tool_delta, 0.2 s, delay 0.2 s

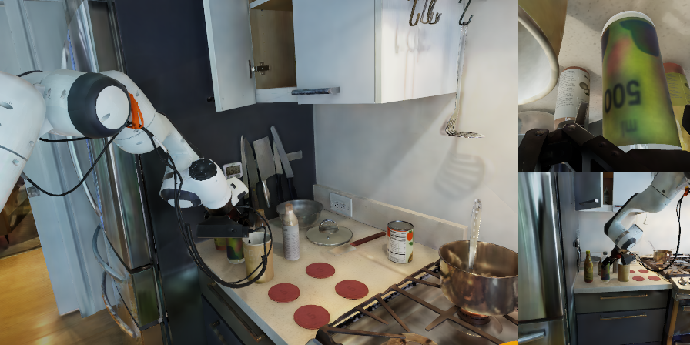R -120 451 1032, 11 77 63, -98 -1 19, 88. Camera 565, -2 25 97, 100 9 0

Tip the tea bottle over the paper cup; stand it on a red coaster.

R495501502501499499460
